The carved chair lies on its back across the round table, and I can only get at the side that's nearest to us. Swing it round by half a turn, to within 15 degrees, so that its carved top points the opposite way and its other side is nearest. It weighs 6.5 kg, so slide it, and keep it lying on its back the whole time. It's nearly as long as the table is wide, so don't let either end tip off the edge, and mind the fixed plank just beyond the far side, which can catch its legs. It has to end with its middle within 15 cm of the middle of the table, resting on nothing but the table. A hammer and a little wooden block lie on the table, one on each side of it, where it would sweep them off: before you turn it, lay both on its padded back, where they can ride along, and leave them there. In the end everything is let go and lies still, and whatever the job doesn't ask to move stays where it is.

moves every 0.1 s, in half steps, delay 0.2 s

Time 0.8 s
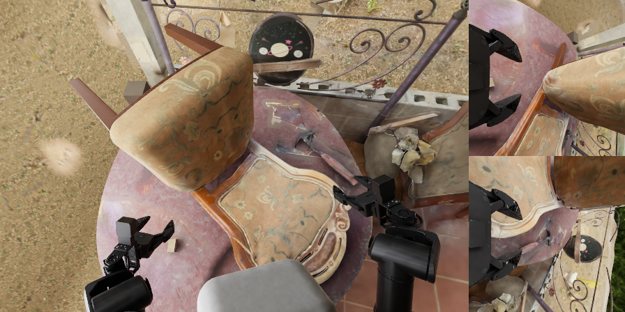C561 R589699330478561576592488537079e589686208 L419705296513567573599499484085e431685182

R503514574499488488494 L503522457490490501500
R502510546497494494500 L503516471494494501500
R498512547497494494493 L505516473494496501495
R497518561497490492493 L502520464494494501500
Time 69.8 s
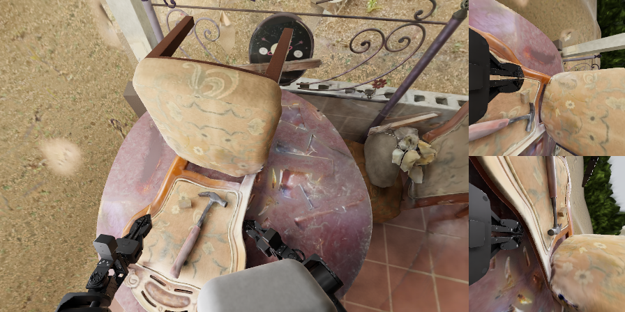C561 R494733298437549561569499572000e581685188 L408700297514548587599499485000e411657158

R445468499503492508500 L481500490e493482491
R445470499503492508500 L479500492500496500500e489480493
R445470499503492510500 L477504491498496502500
R446470501503492510500e495508527 L479502491498496502500
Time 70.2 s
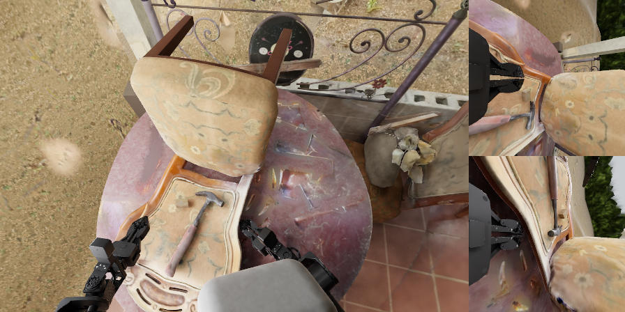C561 R490733298436549559567499574000e580686190 L405700296512547587599498487000e412655156

R446470501503492508500e497508529 L477500493
R448470500505490507500 L477500493500496500500
R450470500505490507500 L477502491
R448470500503490508500 L477502491498496498500e493486495
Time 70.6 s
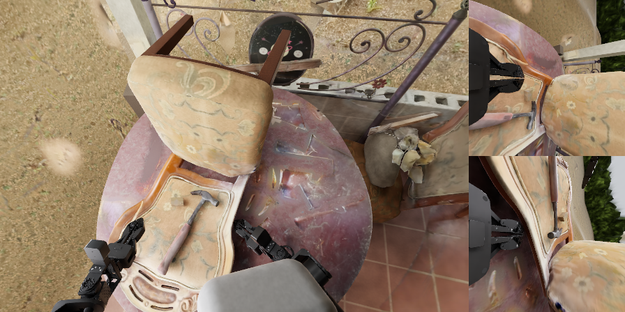C561 R483733298434549557565499576000e579688194 L401700294510548587599500489000e411653155

R446468501503490508500 L475502491e492486497
R446466501503490510500 L475500493500496502500
R446466501503490510500 L477502495
R446466503503490508500e494506533 L477502493498496500500
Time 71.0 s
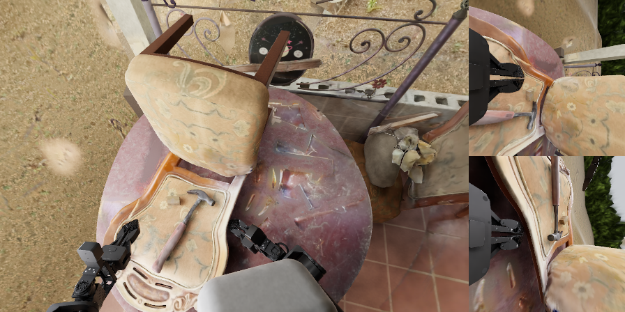C561 R478733298431549554561499579000e577689198 L396700293508548587600499492000e410652155

R446466503505490507500e496506537 L475500493
R448464504505490507500 L475500495500496500500
R450466504505490509500 L475502495
R448464504505490509500 L475502493500496500500e490486497
